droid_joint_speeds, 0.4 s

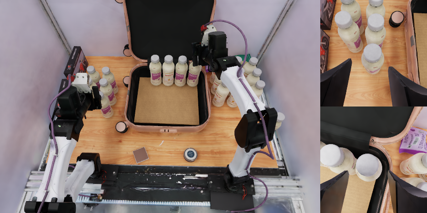R joints 19 104 101 -26 0 0, 501 -133 279, 82 29 -49, 33 -94 0, 59. L joints 3 38 44 -28 0 1, 264 322 247, 92 5 -39, 5 -100 -1, 57. Camera -189 -25 961, 51 6 -86, 10 -100 -2

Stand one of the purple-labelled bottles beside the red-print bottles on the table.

[0.00, 0.14, -0.13, 0.28, 0.01, 0.00, 0.33, 0.00, 0.00, 0.00, 0.00, 0.00, 0.00, 0.35]
